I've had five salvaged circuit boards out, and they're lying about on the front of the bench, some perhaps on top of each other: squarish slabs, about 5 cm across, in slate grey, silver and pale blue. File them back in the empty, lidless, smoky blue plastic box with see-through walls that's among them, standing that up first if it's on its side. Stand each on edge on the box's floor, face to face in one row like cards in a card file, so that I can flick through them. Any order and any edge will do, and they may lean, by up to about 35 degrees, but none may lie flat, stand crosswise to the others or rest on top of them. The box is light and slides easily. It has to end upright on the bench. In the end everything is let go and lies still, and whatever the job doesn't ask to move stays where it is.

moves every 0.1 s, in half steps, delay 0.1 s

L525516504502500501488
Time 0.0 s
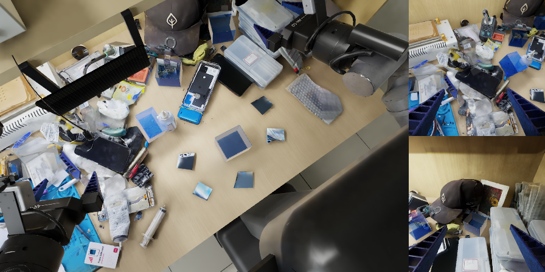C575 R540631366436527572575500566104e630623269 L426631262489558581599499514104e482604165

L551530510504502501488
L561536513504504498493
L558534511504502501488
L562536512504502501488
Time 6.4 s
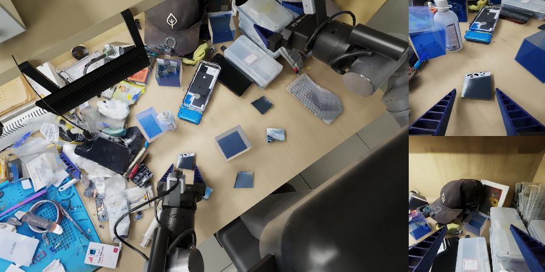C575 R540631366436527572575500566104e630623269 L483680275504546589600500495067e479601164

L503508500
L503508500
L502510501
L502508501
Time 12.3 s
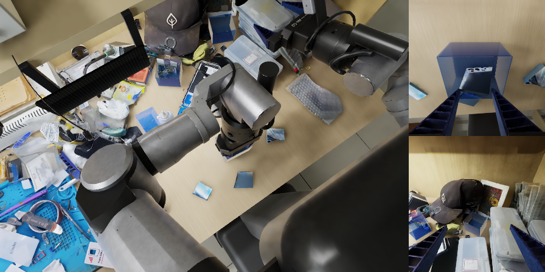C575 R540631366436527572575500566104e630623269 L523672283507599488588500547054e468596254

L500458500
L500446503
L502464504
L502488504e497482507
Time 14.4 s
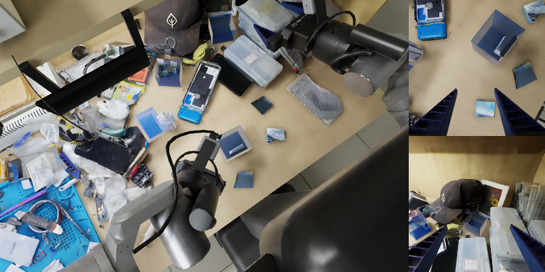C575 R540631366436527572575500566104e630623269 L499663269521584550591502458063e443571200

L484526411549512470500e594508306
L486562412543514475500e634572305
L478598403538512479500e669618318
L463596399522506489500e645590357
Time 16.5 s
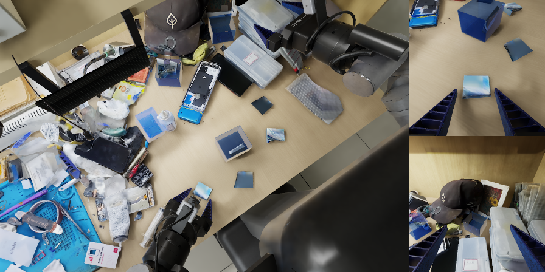C575 R540631366436527572575500566104e630623269 L496680254539557572588500452063e469586162

L503510500
L501510498
L503508500
L501510498
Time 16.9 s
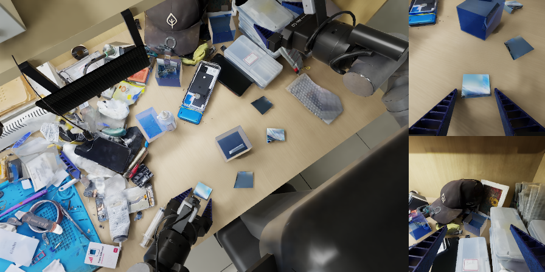C575 R540631366436527572575500566104e630623269 L496682254539556572588500452063e470588163

L500500500
L500500500500500500500
hold
hold
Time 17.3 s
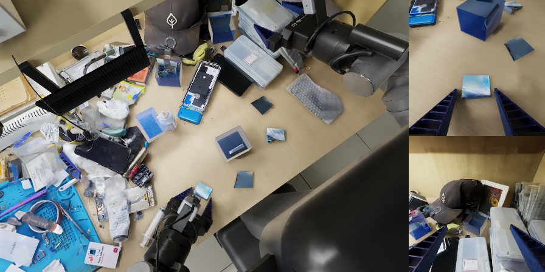C575 R540631366436527572575500566104e630623269 L497682254540556573588500452063e470588163

L500502500500500500471
L500502500500500500471
L498502499500500500483
L498500499500500500488
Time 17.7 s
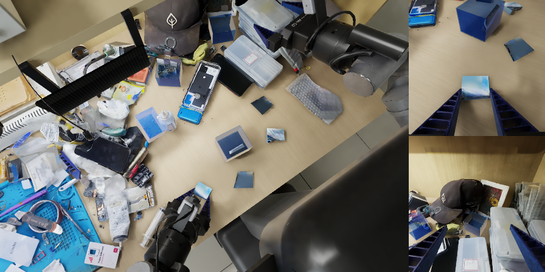C575 R540631366436527572575500566104e630623269 L497682254540556573588500452048e469588163

L500500500500500500488
L501502498500500500488
L498500499
L498500499
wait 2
L502464514491492505490
L505426529482484509490
L523416557476480511490
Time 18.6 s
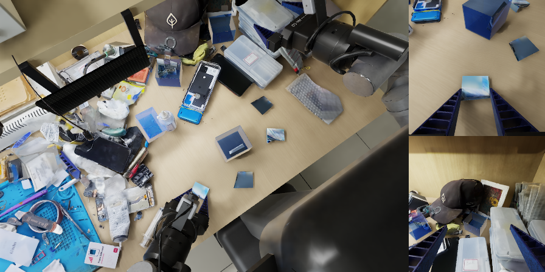C575 R540631366436527572575500566104e630623269 L495678256534562571590500457048e465584166

L530438568466472511490
L525448571453466514490e427516649
L529448569446466516490e457560663
L540448565443468511490e481590690
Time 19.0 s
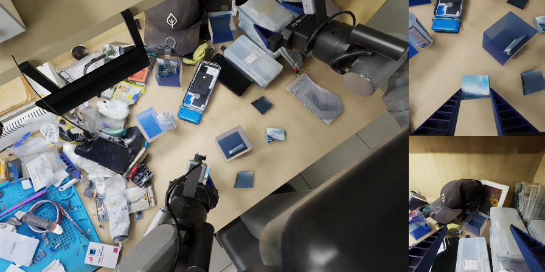C575 R540631366436527572575500566104e630623269 L496669269514577563598500478048e449579187

L547448563440468508490e507594721
L552450560442468505490e533578731
L552456557446466503490e554548720
L547468553456466501490e560516674
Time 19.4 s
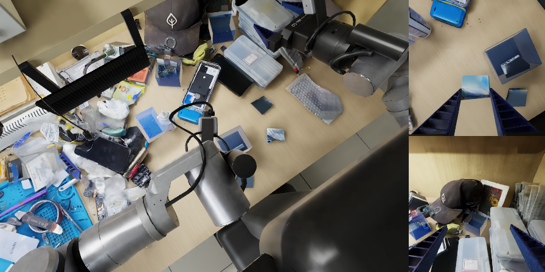C575 R540631366436527572575500566104e630623269 L504663278500596529600499503048e451593221

L540484540458466497490
L543492529459466493490
L548494526459464490490
L549496522460464486490e543476571
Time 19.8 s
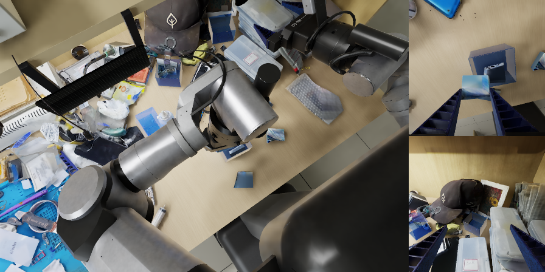C575 R540631366436527572575500566104e630623269 L514660284501600497596500528048e463596248

L549498522460464483490e537470563
L522500518478478492490
L507500508496494499490
hold
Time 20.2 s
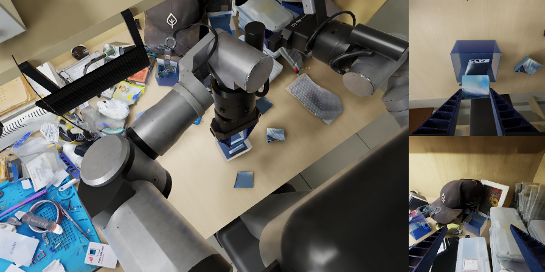C575 R540631366436527572575500566104e630623269 L521660287512597477589500546047e470593257

hold
hold
hold
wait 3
L502526501
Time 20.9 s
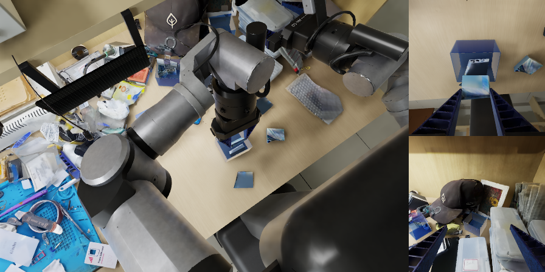C575 R540631366436527572575500566104e630623269 L521660287511597477589500545047e470593257

L502552501
L501564496
L500564497e507504503
L503540493e501494506
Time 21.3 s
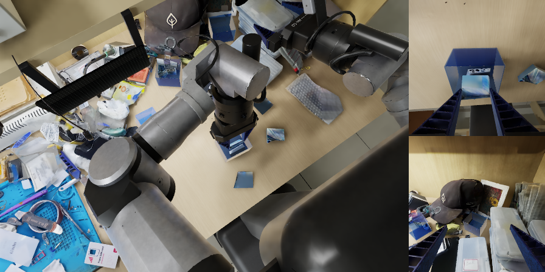C575 R540631366436527572575500566104e630623269 L521669288511597478589500545047e471596257

L502516488
L506504489
L506504489
L503504493
